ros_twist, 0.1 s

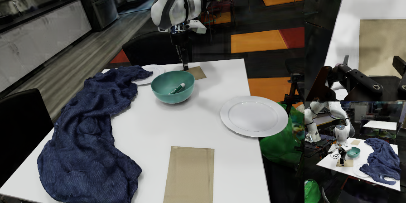R 595 -275 32, -2 1 -100, -33 95 1, 88. Camera 433 530 465, 34 -74 -59, -94 -26 -22

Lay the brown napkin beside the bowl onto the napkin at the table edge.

twist: {linear: {x: 0.000, y: 0.000, z: 0.000}, angular: {x: 0.00, y: 0.00, z: 0.00}}
gripper: {position: 0.088}
